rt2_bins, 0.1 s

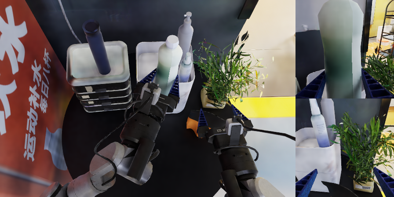R 439 -216 298, 97 14 -21, 15 -99 0, 103. L 503 -42 420, 92 -38 1, -38 -92 0, 62. Camera 154 7 1059, 39 1 -92, 1 -100 0

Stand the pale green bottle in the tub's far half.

0 128 128 128 128 128 128 1 149 127 129 125 124 127 203
